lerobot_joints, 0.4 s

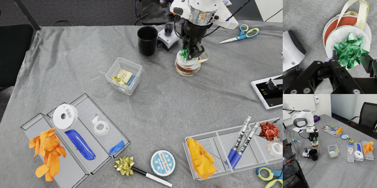R joints -21 15 6 -143 -7 158 65, 452 -116 92, -1 -1 -100, 97 26 -1, 45. Camera 908 -279 634, -46 -2 -89, 0 100 -2
{"j1.pos": -20.8, "j2.pos": 14.8, "j3.pos": 5.9, "j4.pos": -143.4, "j5.pos": -6.5, "j6.pos": 158.0, "j7.pos": 65.3, "grip.pos": 51}

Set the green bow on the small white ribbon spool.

{"j1.pos": -20.7, "j2.pos": 15.5, "j3.pos": 5.8, "j4.pos": -143.3, "j5.pos": -6.8, "j6.pos": 158.5, "j7.pos": 65.4, "grip.pos": 87}
